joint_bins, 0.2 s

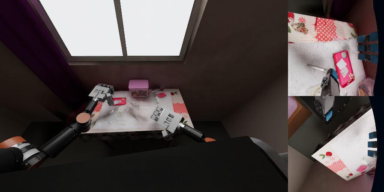R joints 110 -78 10 113 -33 -61 -148, 370 -195 75, 2 -46 -89, -99 -11 4, 141, tips -103 -34 149, -165 -202 126, -134 -217 126, -104 -235 124. L joints -118 -83 -45 61 -97 20 -103, 671 205 71, 4 10 -99, 96 26 7, 94, tips -102 50 143, -129 162 144, -100 178 142, -68 187 140. Torso joints 507. Base. Head -8 49. Camera 128 -9 707, 65 -9 -75, -14 -99 0

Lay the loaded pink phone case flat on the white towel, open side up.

128 128 128 128 128 128 128 254 128 128 128 128 128 128 128 128 128 128 128 128 142 133 134 182 50 152 218 172 128 128 128 128 129 128 128 129 128 128 129 128 128 128 128 128 128 128
